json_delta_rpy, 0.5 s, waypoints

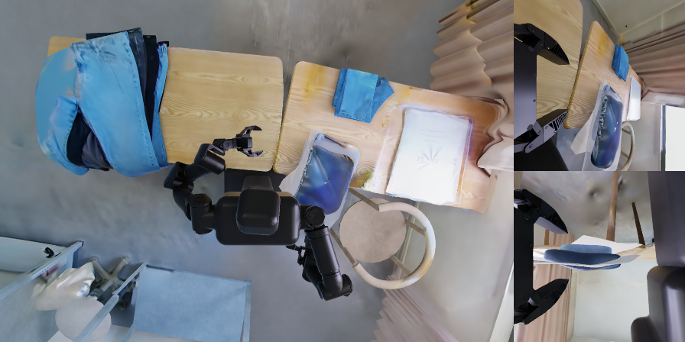R -106 -305 72, 96 -20 -17, 17 -4 99, 94. L 302 -31 135, 6 -80 -59, -100 -7 0, 94. Camera 350 -2 1600, -13 0 -99, 0 -100 0

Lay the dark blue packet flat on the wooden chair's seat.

{"right": {"position": {"x": 54.2, "y": -9.7, "z": -1.2}, "rotation": {"roll": 0.0, "pitch": -1.0, "yaw": 0.0}}, "left": {"position": {"x": 0.5, "y": 0.6, "z": 0.5}, "rotation": {"roll": 0.0, "pitch": -0.2, "yaw": 0.1}}}
